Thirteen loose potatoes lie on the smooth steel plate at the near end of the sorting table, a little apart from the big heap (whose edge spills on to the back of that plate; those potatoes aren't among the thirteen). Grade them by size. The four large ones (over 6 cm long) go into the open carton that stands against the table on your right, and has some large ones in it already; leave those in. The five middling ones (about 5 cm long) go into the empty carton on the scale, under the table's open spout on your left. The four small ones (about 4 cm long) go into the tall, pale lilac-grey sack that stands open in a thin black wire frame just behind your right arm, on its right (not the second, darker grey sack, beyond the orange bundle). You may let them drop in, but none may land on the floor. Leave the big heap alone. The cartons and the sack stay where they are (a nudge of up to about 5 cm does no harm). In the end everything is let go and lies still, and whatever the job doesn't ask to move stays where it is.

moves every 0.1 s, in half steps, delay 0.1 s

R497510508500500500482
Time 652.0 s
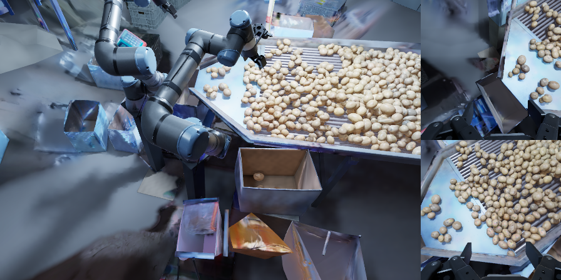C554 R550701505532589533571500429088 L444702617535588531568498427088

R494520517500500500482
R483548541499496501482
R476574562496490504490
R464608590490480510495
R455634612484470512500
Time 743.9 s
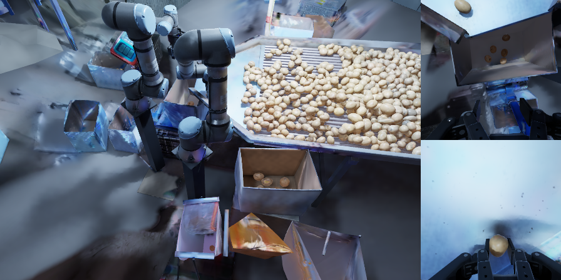C554 R496804564500600499506499400032 L441778628500600500458500409067

R520350472501502499490
R535328447501506499490
R562346402501510499490
R585372366501516499490
R604414334501520499490
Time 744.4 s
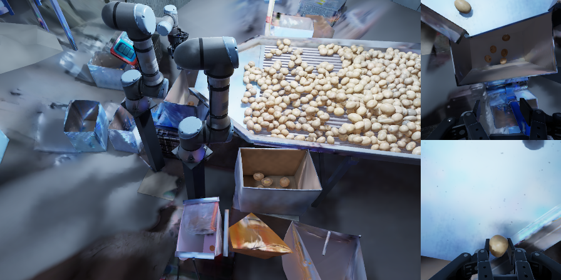C554 R502782554500600499502499400032 L441778628500600500458500409067

R618450313500522500490
R624474302500526500490
R626488296500526500490
R627496294500530500490
R627498294500530500490
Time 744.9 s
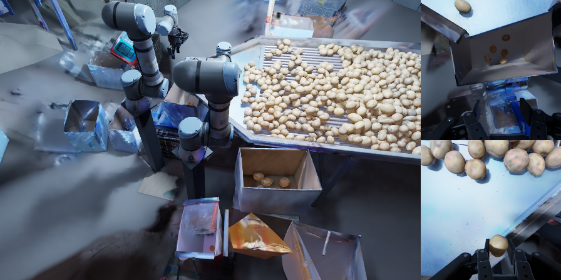C554 R521777525500600499489499401032 L441778628500600500458500409067

R627500291501532499490
R627500291501534499490
R622502289501536499490
R620502286500536500490
R607502282500536500490
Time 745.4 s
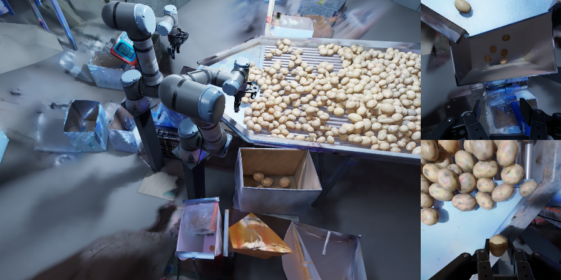C554 R541777493500600500472500404032 L441778628500600500458500409067

R597500277500538500490
R579500270500538500490
R561500265500538500490
R537500260500540500490
R518500259500540500490
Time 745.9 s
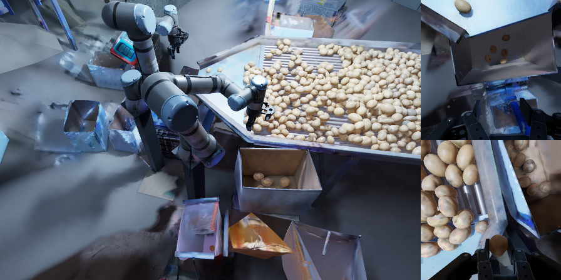C554 R552777462499600500455499411032 L441778628500600500458500409067

R493500258500540500490
R475500259501540499490
R450500263501538499490
R431500268501538499490
R408500276500538500490
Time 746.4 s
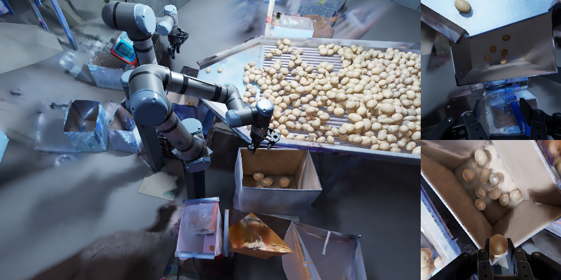C554 R550777425499600500437500422032 L441778628500600500458500409067

R389500285500538500490
R368500297499536499490
R352500307499536499490
R339500319499534499490
R327500328500534500490
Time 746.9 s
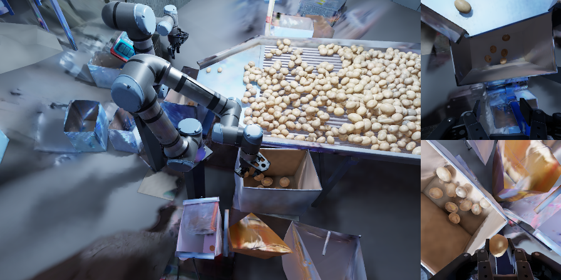C554 R532777394500600500424500436032 L441778628500600500458500409067

R321502333500532500490
R317504337500530500490
R320524340499528499490
R321544344499526499490
R339576360499524499490
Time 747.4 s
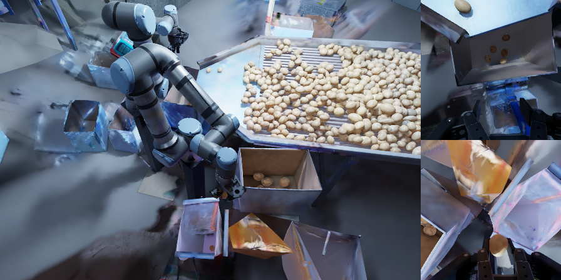C554 R505779369500600501414500449032 L441778628500600500458500409067

R353602375500522500490
R384616401500518500490
R408622421500514500490
R435608446500508500490
R453594462
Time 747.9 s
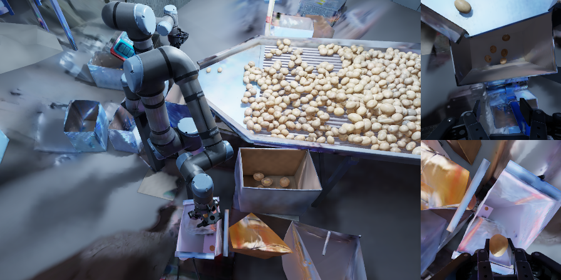C554 R486794352500600501410500457032 L441778628500600500458500409067

R469570477
R481552485
R489532491
R494518497
R497510497
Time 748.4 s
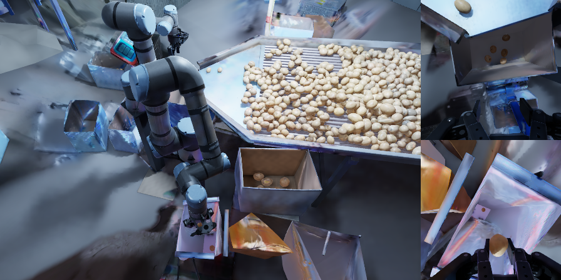C554 R483803350500600501409500458032 L441778628500600500458500409067

R499504499
hold
hold
hold
R500500500497500500526 L498492513
R500500500499500501526 L497484525
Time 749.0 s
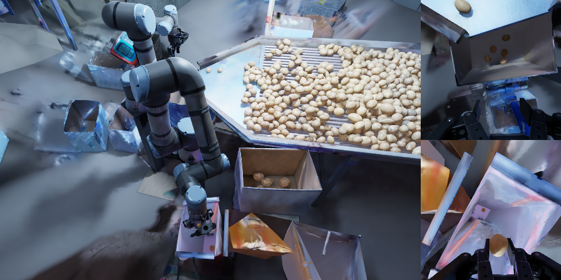C554 R482804349500600501409500458032 L441778628500600500458500409067

R506488506499500501526 L493476554
R512474510500500500526 L488470578
R531438526500496500520 L487472582
R546406539500490500506 L488478580
R575378564500480500500 L489484563
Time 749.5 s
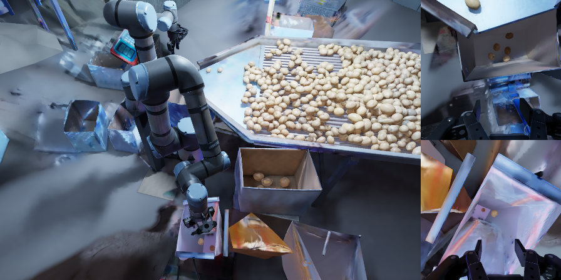C554 R485798352499600500410500457057 L440774639500600500458500409067

R598360586500472500500 L492490546
R625370610500466500491 L494494531
R644386628500460500491 L497498517
R659418644500456500491 L498498510
R668446653500452500490 L498500504
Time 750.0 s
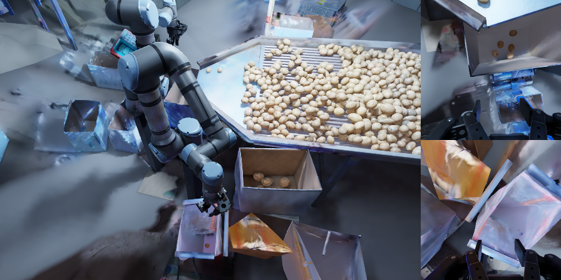C554 R505780368499600500419500441049 L439773643500600500458500409067

R672470660500448500500
R674484663500444500500
R671492671500442500500
R664496678500438500500
R651498690500436500500
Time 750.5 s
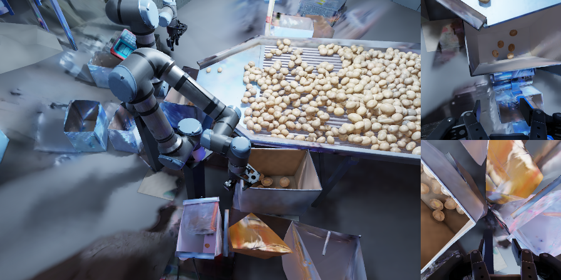C554 R531777393500600500440500420048 L439773643500600500458500409067

R638500700500434500500
R618500711500432500500
R602500720500432500500
R579500728500430500500
R562500733500428500500
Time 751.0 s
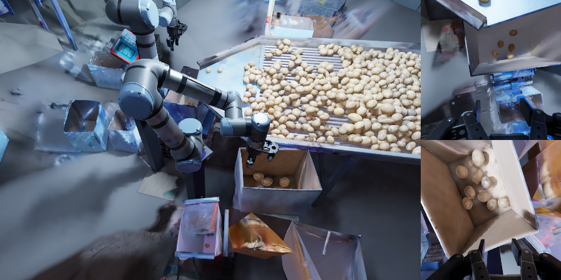C554 R548777421500600500468499405048 L439773643499600500458500409067

R538500740500428500500
R520498741500426500500
R496498742500426500500
R477498743500426500500
R462498741500424500500
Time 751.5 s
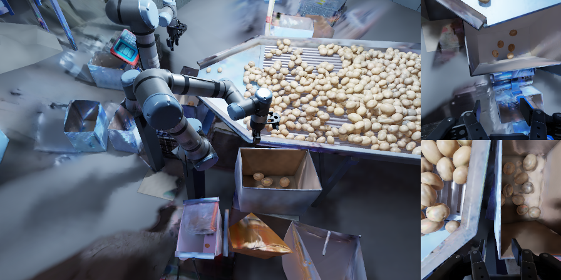C554 R553777457500600499506499400048 L439773643499600500458500409067

R453498741500424500500
R449498739500424500500
R446498739500426500500
R443498739500426500500
R443498739501426501500
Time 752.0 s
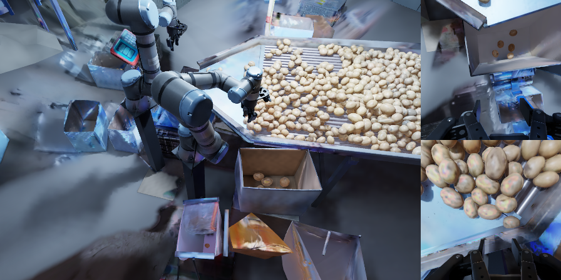C554 R546777493500600499544499410048 L439773643499600500458500409067

R442498741501428501500
R442500741501428501500
R442500741500430500500
R442500741500432500500
R442500741500434500500
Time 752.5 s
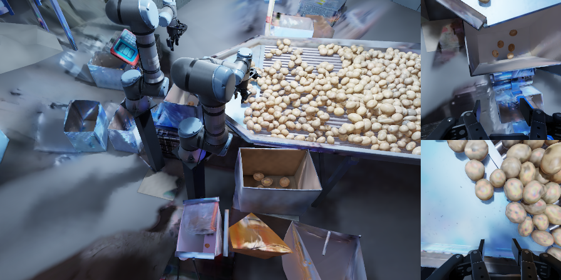C554 R538777529500600499574500433048 L439773643499600500458500409067

R442500741500436500500
R443500742500438500500
R445500741500440500500
R443500739500442500500
R443500739500446500500
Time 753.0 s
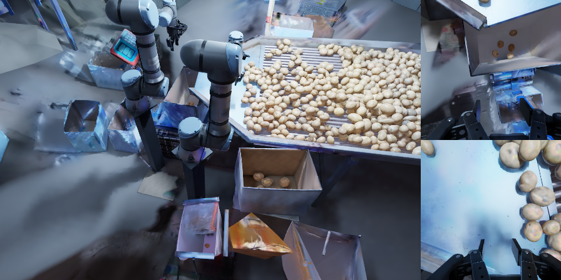C554 R530777565500600500592500460048 L439773643499600500458500409067

R443506739500448500500
R443510739500452500500
R446522728500456500500
R450534717500462500500
R456544689500470500500
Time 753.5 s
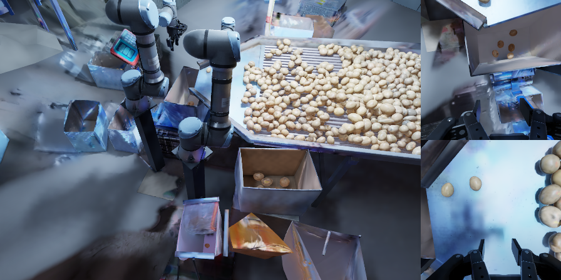C554 R522779601500600500599500484048 L439773643500600500458500409067

R461554662500478500500
R469552627500486500500
R476550597500492500500
R483540566
R488530545
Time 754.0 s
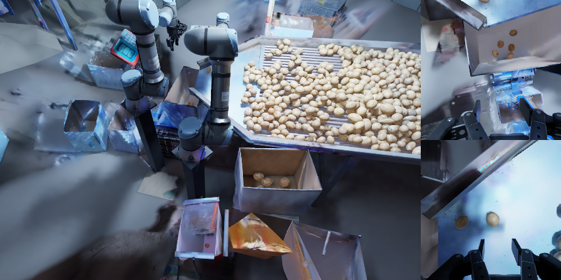C554 R517787622500600500600500493048 L439773643500600500458500409067

R492520527
R495512515
R497506508
R497502506
R498500504
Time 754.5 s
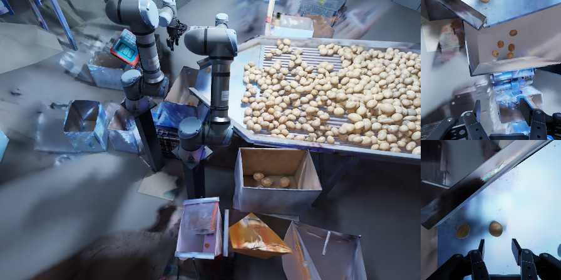C554 R517789625500600500600500494048 L439773643500600500458500409067

hold
hold
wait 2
R500512497
R500522497
R500540497
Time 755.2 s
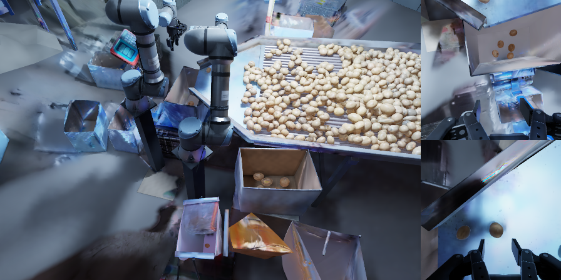C554 R517790625501600500600499494048 L439773643500600500458500409067

R500554497
R500562497
R500568497
R500570497
R500572497
